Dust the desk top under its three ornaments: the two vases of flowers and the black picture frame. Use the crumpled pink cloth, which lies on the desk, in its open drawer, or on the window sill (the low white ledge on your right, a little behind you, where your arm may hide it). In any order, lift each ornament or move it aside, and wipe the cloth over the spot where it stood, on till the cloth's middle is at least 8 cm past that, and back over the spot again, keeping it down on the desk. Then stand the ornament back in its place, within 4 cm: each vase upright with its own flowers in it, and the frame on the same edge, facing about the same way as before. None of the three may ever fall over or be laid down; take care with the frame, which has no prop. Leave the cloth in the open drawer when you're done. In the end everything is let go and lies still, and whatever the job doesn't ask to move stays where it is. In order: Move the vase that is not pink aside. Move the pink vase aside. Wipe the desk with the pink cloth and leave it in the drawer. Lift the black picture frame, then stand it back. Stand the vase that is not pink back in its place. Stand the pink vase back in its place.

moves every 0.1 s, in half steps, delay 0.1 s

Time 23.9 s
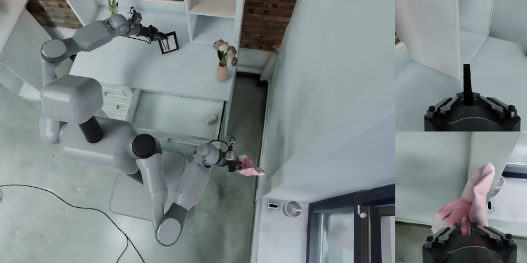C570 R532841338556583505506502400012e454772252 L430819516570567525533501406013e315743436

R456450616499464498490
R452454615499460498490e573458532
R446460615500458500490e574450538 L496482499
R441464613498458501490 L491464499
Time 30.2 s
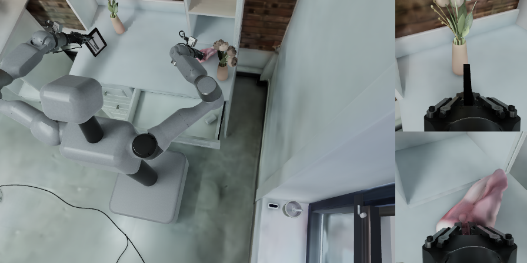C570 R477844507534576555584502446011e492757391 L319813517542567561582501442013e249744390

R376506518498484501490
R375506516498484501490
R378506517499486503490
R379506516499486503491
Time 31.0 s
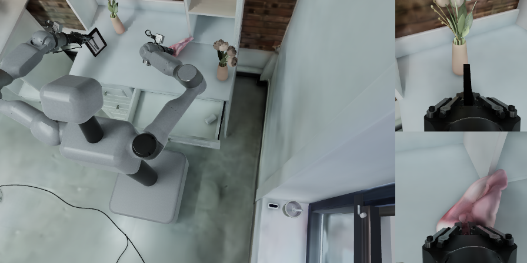C570 R426844515520577561594502466010e472758408 L319813517542567561582501442013e249744390

R379506496498470501491
R370506494498468501491
R379506494498468501491
R379506494499468503491
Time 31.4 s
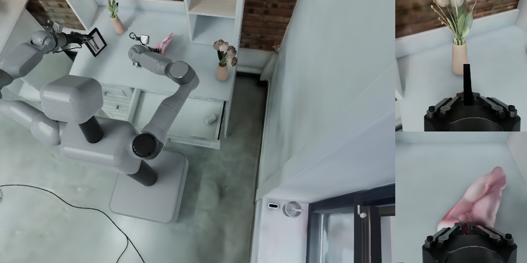C570 R405844515509577564599501485010e465758412 L319813517542567561582501442013e249744390

R410506494500478500491
R435506493500484500491
R488506495498492501491
R530506497
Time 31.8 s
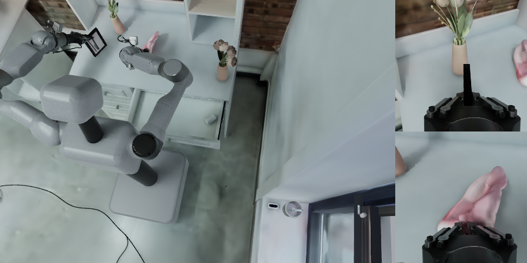C570 R388844514498576565600502500010e461758413 L319813517542567561582501442013e249744390

R577504497e559508473
R604504497e574506462
R614506496
R611504495
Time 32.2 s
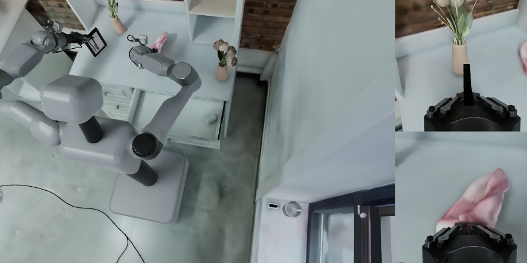C570 R403844514498576564600502500010e470759409 L319813517542567561582501442013e249744390

R615504494
R611504495
R584504495
R561504496
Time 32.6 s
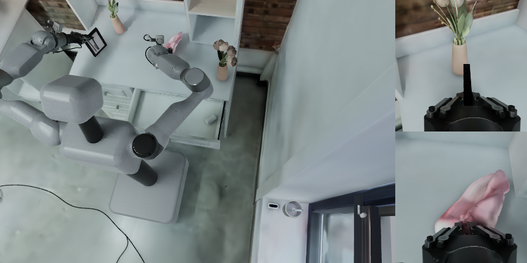C570 R427844514498576564600502500010e482757400 L319813517542567561582501442013e249744390

R511504503499496498491
R480504508499494498491
R431504519498486501491
R397504526498482501491
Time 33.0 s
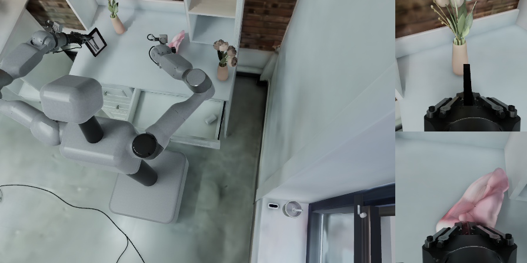C570 R423844517496577564600501505010e480757402 L319813517542567561582501442013e249744390

R381506528500480500491e430492551
R382506532500478500491e425490548
R387504533498480501491
R387504533498480501491
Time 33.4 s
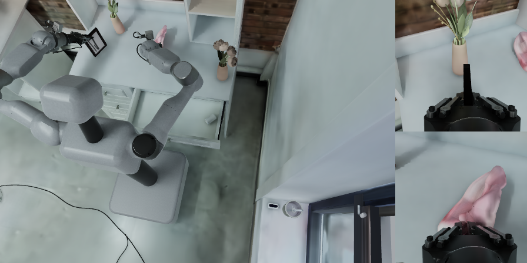C570 R398844523486577563598502520010e466756411 L319813517542567561582501442013e249744390

R385504534500480500491
R387506533500480500491
R399504512498482501491
R417504494497486499491
